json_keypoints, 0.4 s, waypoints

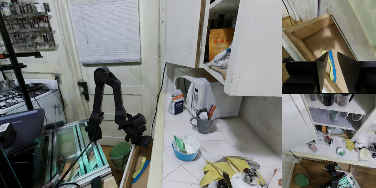R 242 -123 -80, 46 -16 -87, 26 -92 31, 25. Camera -73 -691 510, 45 82 -36, 87 -50 -4
{"arm": {"points": [187.1, -103.7, 25.4, 236.1, -102.9, -86.4, 247.8, -144.1, -72.6]}}

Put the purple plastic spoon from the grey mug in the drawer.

{"arm": {"points": [258.4, -71.8, 136.0, 256.4, -77.2, 13.9, 267.3, -121.4, 24.6]}}
